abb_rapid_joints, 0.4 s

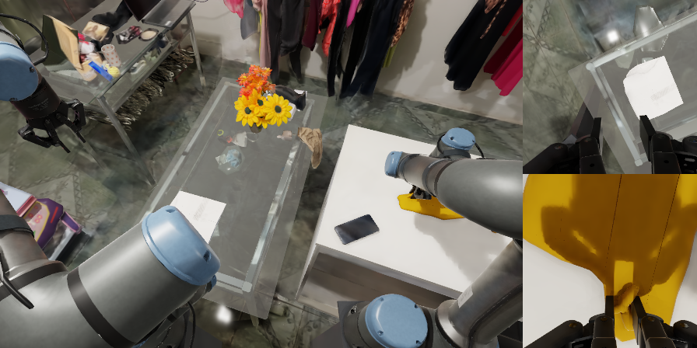R joints -104 -108 -120 -43 90 81, 447 -554 96, 0 0 -100, -99 11 0, 17. L joints -47 -75 -88 -107 90 -7, 357 457 503, -1 -1 -100, 76 -65 0, 36. Camera -95 -11 1031, 56 2 -83, 1 -100 -2
T_ROB_R: MoveAbsJ [-104.2,-107.9,-119.6,-42.6,89.8,81.4], vmax, fine, tool0;
T_ROB_R: g_MoveTo 16.9;
T_ROB_L: MoveAbsJ [-46.9,-75.2,-87.9,-107.1,90.2,-7.5], vmax, fine, tool0;
T_ROB_L: g_MoveTo 35.9;

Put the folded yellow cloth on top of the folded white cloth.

T_ROB_R: MoveAbsJ [-105.0,-103.8,-117.1,-49.1,89.8,80.6], vmax, fine, tool0;
T_ROB_R: g_MoveTo 0.4;
T_ROB_L: g_MoveTo 35.5;
